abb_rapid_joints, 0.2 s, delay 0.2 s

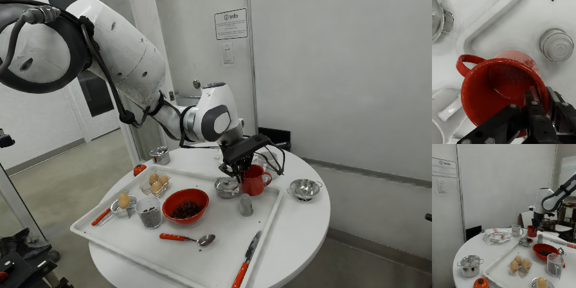R joints -18 54 7 -84 -16 147 -60, 726 -170 110, 14 -9 -99, -84 52 -17, 9. Camera 133 -518 585, 73 53 -43, 53 -84 -13
MoveAbsJ [-18.4,54.5,6.6,-84.2,-16.0,147.4,-59.6], vmax, fine, tool0;
g_MoveTo 9.1;

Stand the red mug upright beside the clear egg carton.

MoveAbsJ [-18.7,53.7,7.1,-84.7,-16.1,146.3,-60.4], vmax, fine, tool0;
g_MoveTo 0.3;
